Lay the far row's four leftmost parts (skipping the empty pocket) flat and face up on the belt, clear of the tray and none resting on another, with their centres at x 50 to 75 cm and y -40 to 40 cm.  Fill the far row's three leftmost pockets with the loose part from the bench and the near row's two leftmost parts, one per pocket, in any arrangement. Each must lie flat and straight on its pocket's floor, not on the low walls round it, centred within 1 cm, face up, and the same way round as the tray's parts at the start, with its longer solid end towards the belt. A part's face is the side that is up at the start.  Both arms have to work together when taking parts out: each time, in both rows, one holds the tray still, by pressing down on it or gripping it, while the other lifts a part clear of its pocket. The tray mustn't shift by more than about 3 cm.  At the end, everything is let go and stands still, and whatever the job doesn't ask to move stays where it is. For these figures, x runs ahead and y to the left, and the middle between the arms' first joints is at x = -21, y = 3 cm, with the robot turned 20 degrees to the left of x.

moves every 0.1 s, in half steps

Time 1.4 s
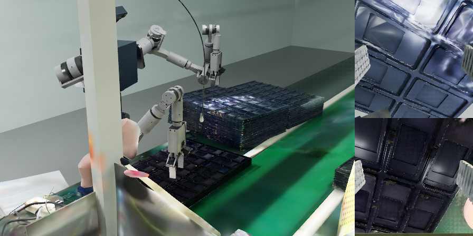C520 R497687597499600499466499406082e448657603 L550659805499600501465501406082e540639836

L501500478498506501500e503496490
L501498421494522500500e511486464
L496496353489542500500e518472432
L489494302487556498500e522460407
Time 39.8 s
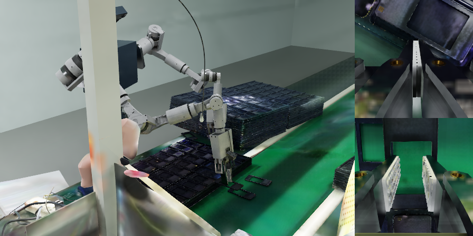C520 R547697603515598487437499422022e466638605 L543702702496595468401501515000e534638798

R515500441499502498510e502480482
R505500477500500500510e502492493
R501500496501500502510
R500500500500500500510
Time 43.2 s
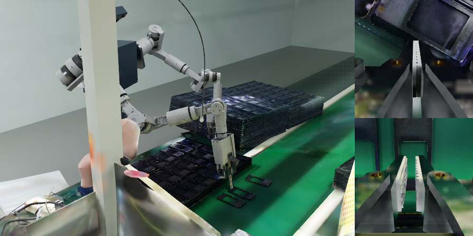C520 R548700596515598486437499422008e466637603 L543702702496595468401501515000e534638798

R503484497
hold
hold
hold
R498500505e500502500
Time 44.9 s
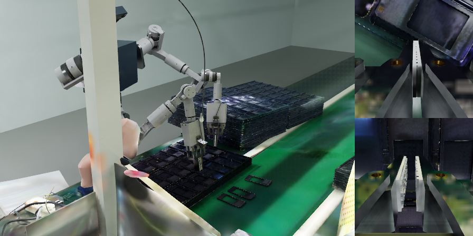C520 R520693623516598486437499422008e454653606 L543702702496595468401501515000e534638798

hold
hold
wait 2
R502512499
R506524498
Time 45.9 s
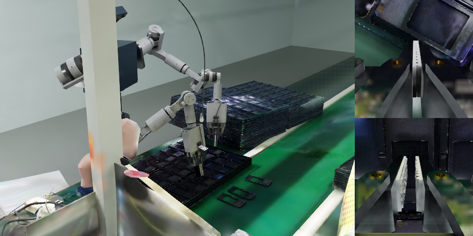C520 R521701623517598486437500423008e451655606 L543702702496595468401501515000e534638798

R500514500
R500514500
R500512500
R498506501
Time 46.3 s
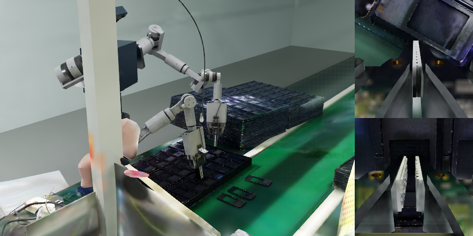C520 R521703623517598486437500423008e450656606 L543702702496595468401501515000e534638798

R500504500
hold
R500502500500500500524
R500500500500500500524
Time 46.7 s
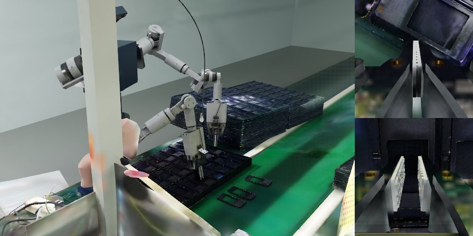C520 R521703622517598486437500422018e450657606 L543702702496595468401501515000e534638798

R500500500502500499518
R501500502500500500510
R498500501500500500510
R500500500502500499510
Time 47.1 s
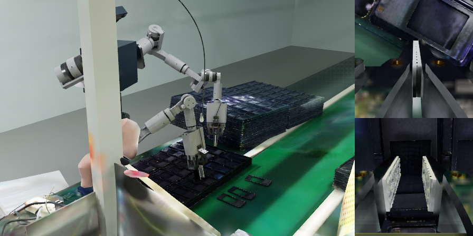C520 R521703623517598486437500423022e449657606 L543702702496595468401501515000e534638798

R499488498500500500510
R500476500500500500510
R500456500500500500510
R500438500500500500510
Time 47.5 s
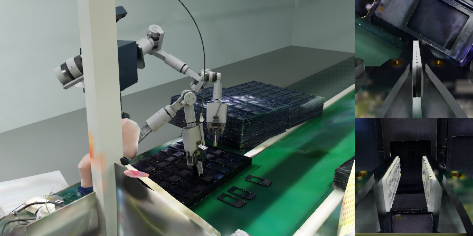C520 R520698623516598487437500422022e452655606 L543702702496595468401501515000e534638798

R504462501499500498510
R504490501499500498510
R500500500500500500510
R500500500500500500510
R500500500500500500510
R505500490500500500510e501496496
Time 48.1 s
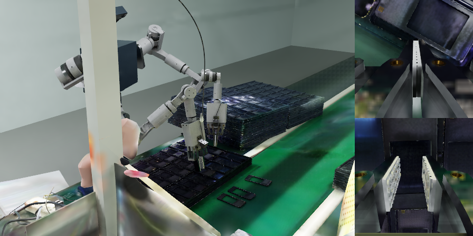C520 R521694624517598487437501422022e454653606 L543702702496595468401501515000e534638798

R523504462501500502510e503488484
R540510426501498502510e506476470
R550512397499500503510e505468460
R551510376499502503510e508460457
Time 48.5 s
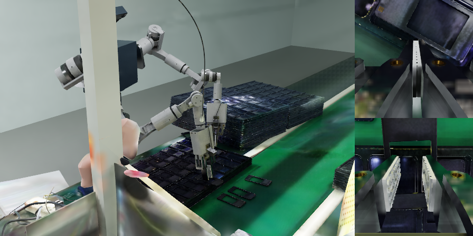C520 R530697606515598487438499421022e455648599 L543702702496595468401501515000e534638798

R545506369501502502510e505460456
R535502377500504500510e503462461
R524502400499504498510e501470468
R512500438499502498510e499482479
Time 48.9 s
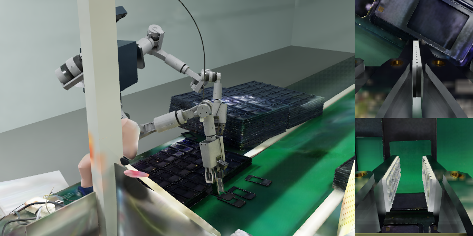C520 R537697583515598486437499423022e455640592 L543702702496595468401501515000e534638798

R503498478500500500510e499492492
R501498496500500500510
R500500500500500500510
R500500500500500500510
R500500500500500500510
R500512500500500500510
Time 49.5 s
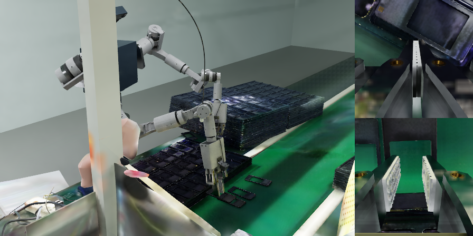C520 R537697580516598486436500423022e455640591 L543702702496595468401501515000e534638798

R500524500500500500510
R500528500500500500510
R498528501500500500510
R498520501500500500510
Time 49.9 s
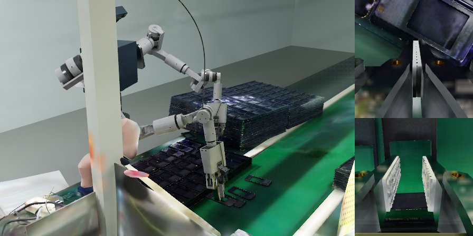C520 R538701580517598486436500423022e454641591 L543702702496595468401501515000e534638798

R500522500501500502510
R500526500502500499510
R499528503502500499510
R498528501501500502510
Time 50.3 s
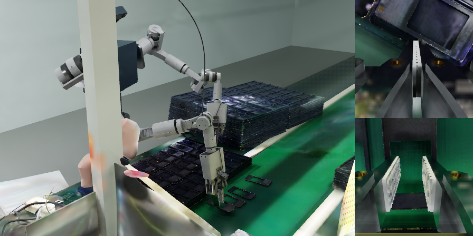C520 R537708580516598487436500423022e453643592 L543702702496595468401501515000e534638798

R500522500500500500510
R500514500500500500510
R498512501500500500510
R500506500500500500496
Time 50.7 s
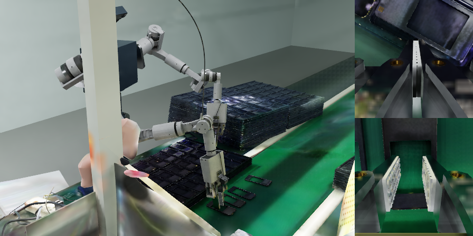C520 R537711580516598487436500423022e453644593 L543702702496595468401501515000e534638798

hold
hold
hold
hold
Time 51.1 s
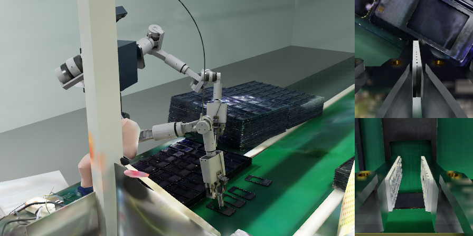C520 R537711580516598487436500423019e453644593 L543702702496595468401501515000e534638798

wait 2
R500490500500500500491
R500480500500500500491
R500450500500500500494
R500424500
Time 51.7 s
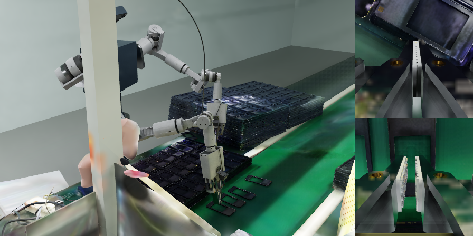C520 R536705581515598487437499422008e454642592 L543702702496595468401501515000e534638798

R503416497
R503416497
R504416499
R504416499
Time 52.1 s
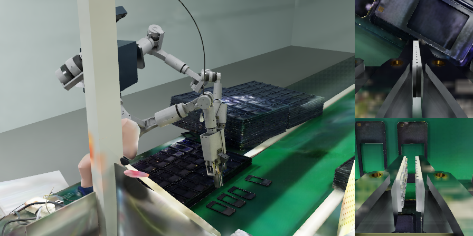C520 R537687581515598487437500422008e458635590 L543702702496595468401501515000e534638798

R504452499
R504488499
hold
hold
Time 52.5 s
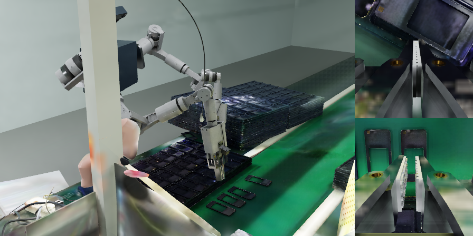C520 R538681581516598487437500423008e459632589 L543702702496595468401501515000e534638798

hold
R500506513e502504506
R499522549501500504500e507514521
R493540600505500509500e515526543
R488550644506500511500e521536565
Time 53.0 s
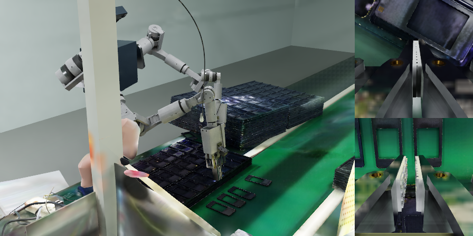C520 R536688595511599489435499424008e461636596 L543702702496595468401501515000e534638798

R480554681506500511500e523544583
R467552709506500511500e521546601
R454544729506498511500e520544614
R443530733505496509500e515538620
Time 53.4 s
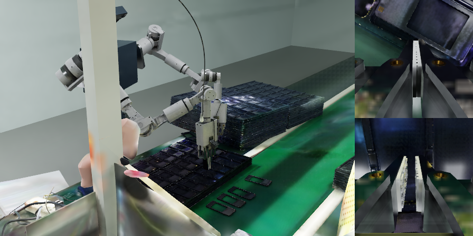C520 R528698640503600493435496424008e465645617 L543702702496595468401501515000e534638798

R432516731504496505500e508534624
R424500714e501526621
R421488696504496499500e497518616
R423480670506494498500e492510603
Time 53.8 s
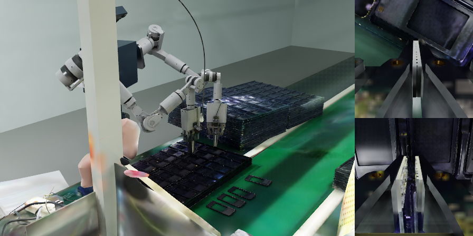C520 R511698684502600495436497424008e466650641 L543702702496595468401501515000e534638798

R431478633504496499500e490504584
R447480595503498497500e491502565
R470486558e495500538
R489494523e498498513
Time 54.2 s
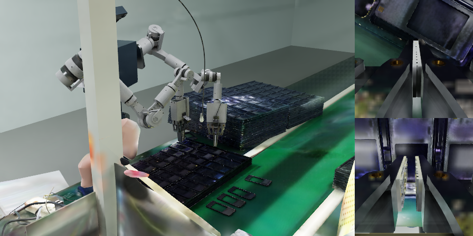C520 R502694702504600497437500422008e464651654 L543702702496595468401501515000e534638798

R498500505
hold
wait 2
R500512500
R498524501
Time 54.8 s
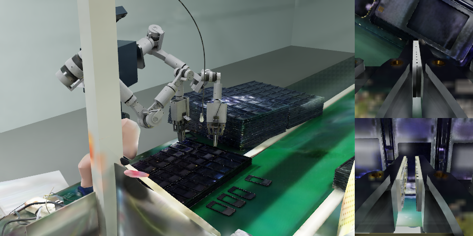C520 R502696703505600497437501422008e464651653 L543702702496595468401501515000e534638798

R498528501
R498528501500498500500e509494471
R496528499e513490466
R498518494
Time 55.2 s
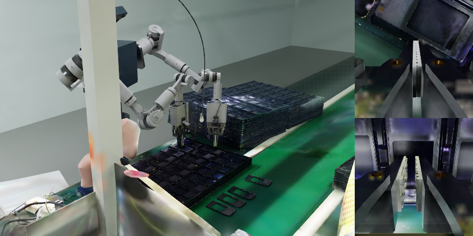C520 R501702703505600497437501422008e465651649 L543702702496595468401501515000e534638798

R501512497
R500514500
R499510498e513488483
R499506498e516482479
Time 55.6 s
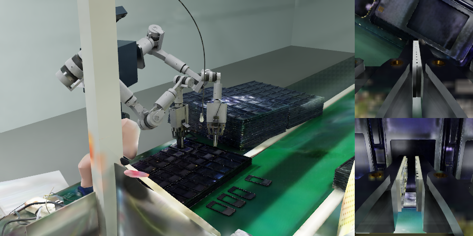C520 R501704703504600498437501422008e465651647 L543702702496595468401501515000e534638798

R503504497
hold
R500500500500498500524
R500502500500498500524e508490493
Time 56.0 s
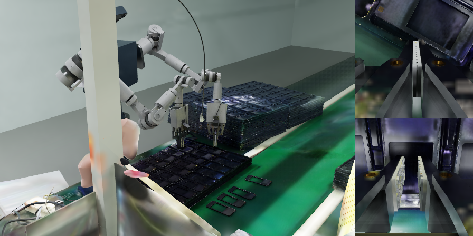C520 R501704702504600497438500421017e466649646 L543702702496595468401501515000e534638798

R500502500500500500519e508492493
R504500499500502500509
R503500501500502500509
R503502501499502498509
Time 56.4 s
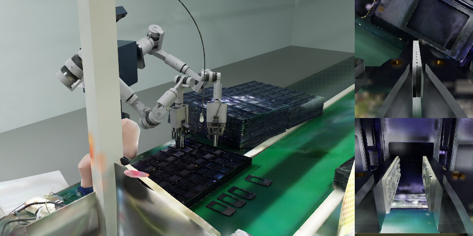C520 R500704701503600496439499421022e467648645 L543702702496595468401501515000e534638798

R503490501499502498509
R503476501500502500509
R502456499500500500509
R502440499500500500509e530460494
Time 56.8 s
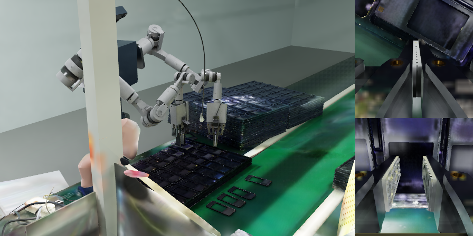C520 R501698702504600496438499422022e469646646 L543702702496595468401501515000e534638798

R503464501502500499509e523470492
R506490498499500498509
R502500499500500500509
R501500502500500500509
